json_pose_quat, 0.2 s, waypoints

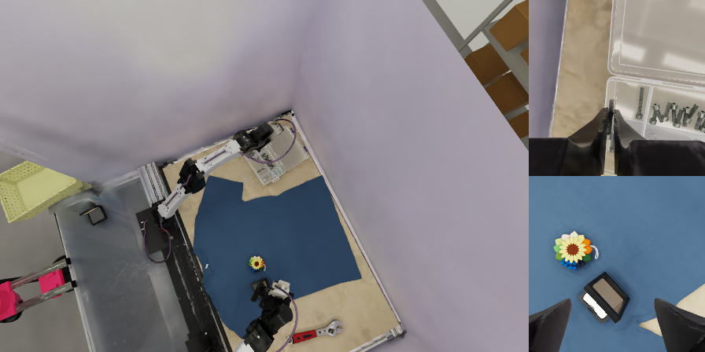R 330 -159 140, 39 51 -77, 73 -68 -9, 89. L 559 459 67, 46 29 -84, 24 -95 -20, 5. Camera 385 24 1313, 10 21 -97, 91 -41 0
{"right": {"position": [0.330, -0.159, 0.140], "rotation": [0.171, -0.869, -0.360, -0.293], "gripper": 0.089}, "left": {"position": [0.559, 0.459, 0.067], "rotation": [0.129, -0.954, -0.094, -0.253], "gripper": 0.005}}

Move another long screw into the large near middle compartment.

{"left": {"position": [0.562, 0.451, 0.090], "rotation": [0.122, -0.951, -0.093, -0.270], "gripper": 0.000}}
